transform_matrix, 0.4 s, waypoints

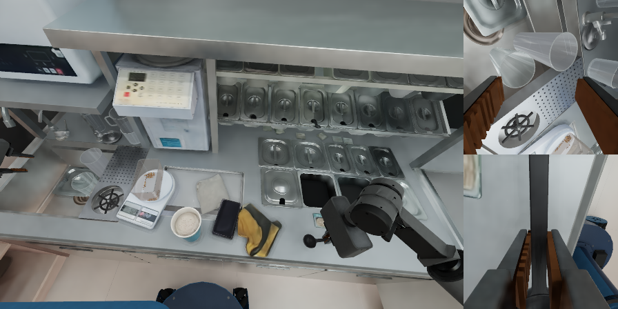R 371 -439 278, -9 -1 -100, -99 -9 9, 9. L 592 552 356, 48 -26 -84, 74 -40 54, 45. Base. Camera 236 -117 908, 59 -3 -81, -1 -100 3
right matrix: 0.093 -0.991 -0.092 0.371 -0.996 -0.092 -0.010 -0.439 0.002 0.093 -0.996 0.278; gripper: 0.009
left matrix: 0.477 0.738 0.477 0.592 0.879 -0.401 -0.259 0.552 0.000 0.543 -0.840 0.356; gripper: 0.045
base: 0.000 0.000 0.000

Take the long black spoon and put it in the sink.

right matrix: -0.307 -0.931 -0.199 0.420 -0.944 0.272 0.185 -0.332 -0.118 0.244 -0.962 0.334; gripper: 0.000
left matrix: 0.736 0.551 0.393 0.550 0.676 -0.574 -0.462 0.425 -0.029 0.606 -0.795 0.385; gripper: 0.044
base: 0.000 0.000 -0.001
